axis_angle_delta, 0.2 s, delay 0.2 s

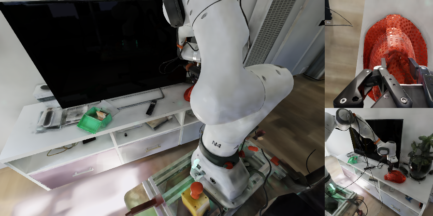R 484 -379 300, -1 2 -100, 100 2 -1, 43. Camera -129 297 898, 62 -38 -68, -52 -85 0

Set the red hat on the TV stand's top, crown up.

position: 0.1 0.0 -0.3; rotation: -0.59 0.50 0.64 0.3; gripper: 0.4
